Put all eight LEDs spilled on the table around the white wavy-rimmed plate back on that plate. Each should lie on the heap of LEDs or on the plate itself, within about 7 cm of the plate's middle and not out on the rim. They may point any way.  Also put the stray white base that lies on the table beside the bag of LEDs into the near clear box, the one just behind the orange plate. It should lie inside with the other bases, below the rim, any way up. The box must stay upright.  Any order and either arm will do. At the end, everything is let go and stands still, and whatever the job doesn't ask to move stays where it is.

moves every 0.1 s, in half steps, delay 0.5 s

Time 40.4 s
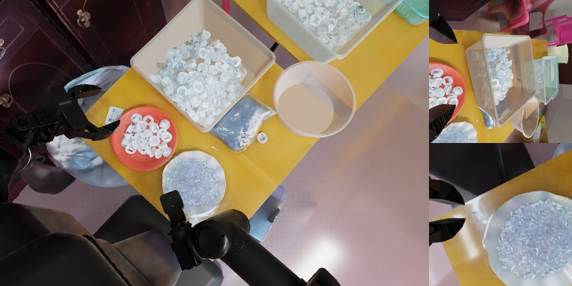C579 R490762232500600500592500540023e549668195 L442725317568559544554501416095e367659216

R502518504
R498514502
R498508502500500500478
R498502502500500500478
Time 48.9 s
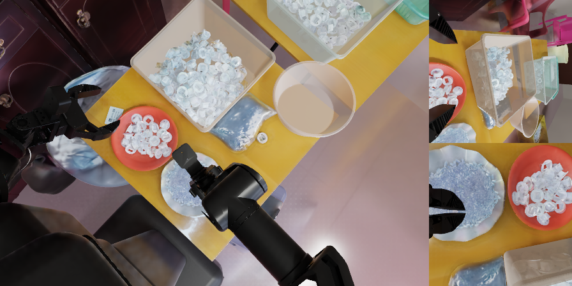C579 R494761274481595524576499565004e548664204 L442725317568559544554501416095e367659216

R492498502
R492498500
R494498500
R494498500
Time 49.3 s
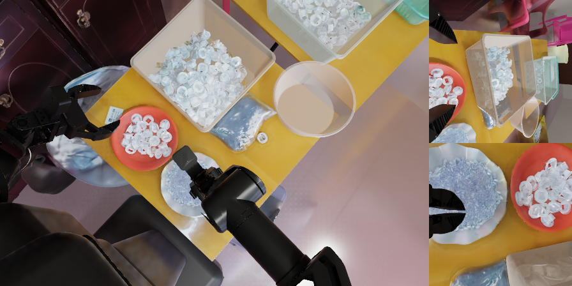C579 R494763273481595524576499565004e547664204 L442725317568559544554501416095e367659216

R496498500
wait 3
R500500502500502500514
R500500502500502500509
R512490506500500500510
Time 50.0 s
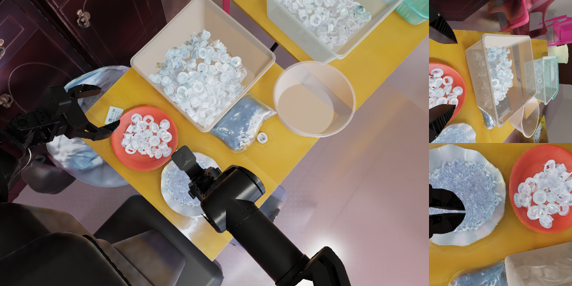C579 R493763273480595524576499565004e547664204 L442725317568559544554501416095e367659216

R522480510
R554476528502500500514
R576478542504500502512
R606488552506500500528
R612496554504498500522
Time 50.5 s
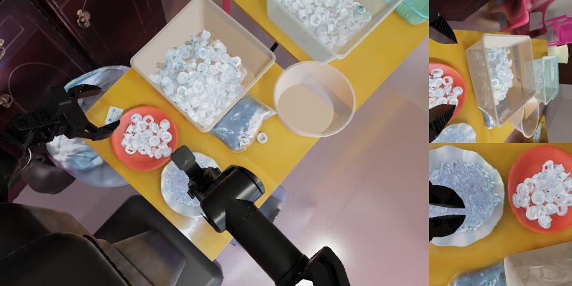C579 R493762273479595524576500565013e548663204 L442725317568559544554501416095e367659216

R616502554504498500515
R616504554506500502505e510486502
R614508550504500502500e500496504
R608508548504502502500
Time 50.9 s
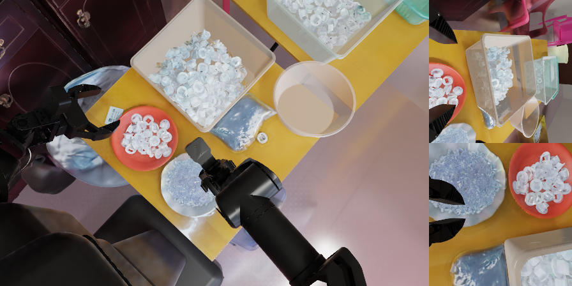C579 R503758280477594525575501566027e552659205 L442725317568559544554501416095e367659216

R588508544504502502500
R578504538
R556504526
R540502518
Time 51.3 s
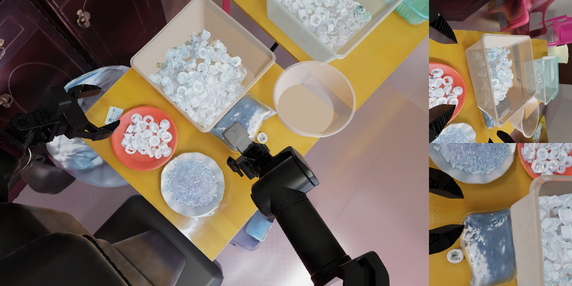C579 R527758292474592528573501568045e555654207 L442725317568559544554501416095e367659216

R520500508
R510498504
R504498502
R504500502
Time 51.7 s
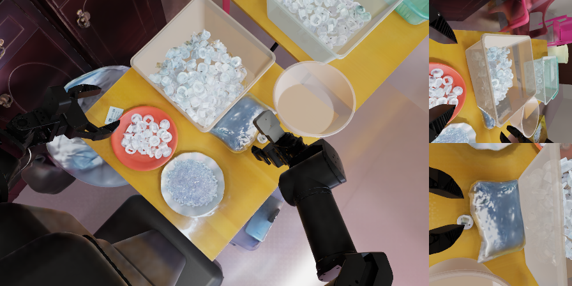C579 R541760299472591530574501568045e552654211 L442725317568559544554501416095e367659216

hold
hold
hold
hold
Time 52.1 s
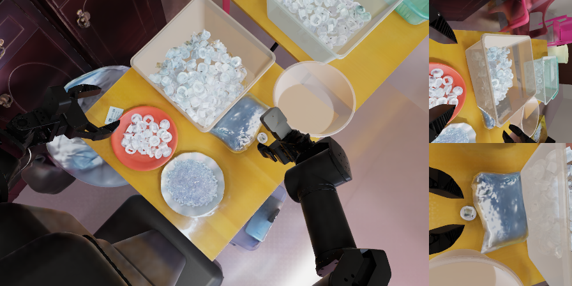C579 R543760300473592530574500567045e551654212 L442725317568559544554501416095e367659216

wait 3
R498508504
R496516506
R492532506500498502500
R490544504
R492542502
R494534500
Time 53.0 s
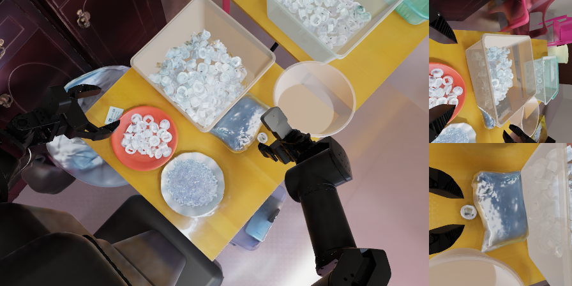C579 R544760301473592530574500567045e550654213 L442725317568559544554501416095e367659216

R498522500
R498518498
R498510498500502500474
R498506496500502500474
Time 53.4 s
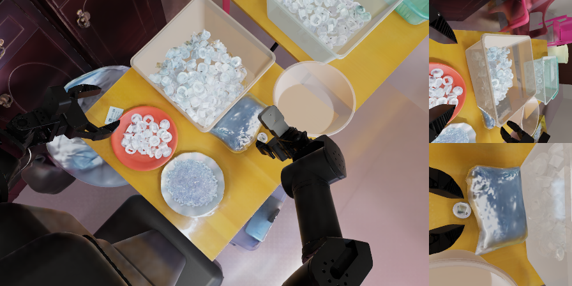C579 R542766303472591530573500568045e542657218 L442725317568559544554501416095e367659216

R500504496500500500480
R500504496500500500488
R498504496500502500488
R498504496500502500488
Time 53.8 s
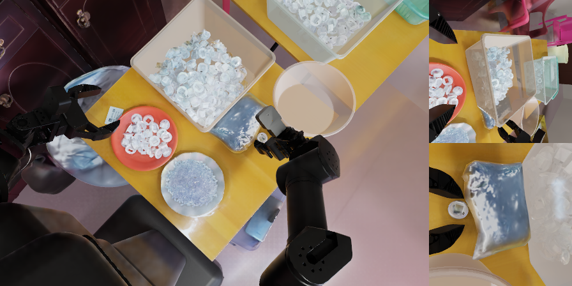C579 R542769304472591530573500568039e536659222 L442725317568559544554501416095e367659216

R498502496
R500504496
R500504498e492504504
R500504496
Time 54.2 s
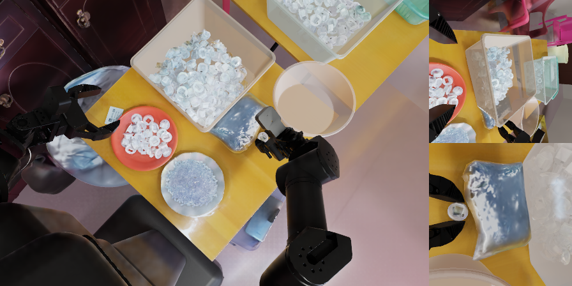C579 R542769304473591531573499568032e537659221 L442725317568559544554501416095e367659216

R498502496
R500502496
Re490502504
Re490502506
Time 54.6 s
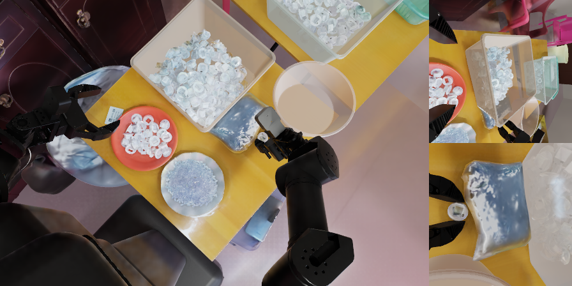C579 R542769304473591531574499568032e537659221 L442725317568559544554501416095e367659216

Re490502504
Re490502504
Re490502504
R496492494e522496486
